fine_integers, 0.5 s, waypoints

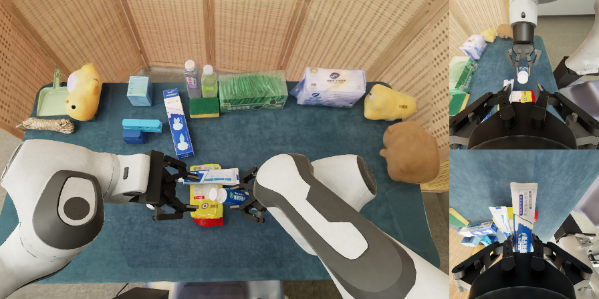R 380 -48 171, -3 62 -79, -100 -8 -2, 38. L 369 58 254, 6 -71 -70, -100 -8 -1, 57. Camera 263 -20 831, 35 2 -93, 8 -100 1
38012,-4825,17133,-19133,17619,6456,3790,36869,5833,25394,18328,-17029,7731,5729

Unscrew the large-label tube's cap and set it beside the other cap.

38579,-3860,17727,-19015,17454,6915,0,37890,4690,24874,18381,-16961,7630,5742
